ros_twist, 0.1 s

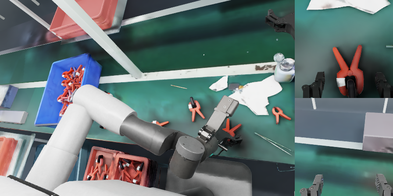R 568 -306 253, 95 18 -27, 18 -98 -1, 72. L 286 -152 58, 44 -25 -86, -50 -87 0, 70. Camera 154 -202 710, 31 47 -83, 16 -88 -44

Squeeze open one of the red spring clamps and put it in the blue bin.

right_twist: {linear: {x: 0.000, y: 0.000, z: 0.000}, angular: {x: 0.00, y: 0.00, z: 0.00}}
right_gripper: {position: 0.072}
left_twist: {linear: {x: 0.092, y: -0.051, z: -0.088}, angular: {x: -0.02, y: -0.03, z: 0.07}}
left_gripper: {position: 0.060}
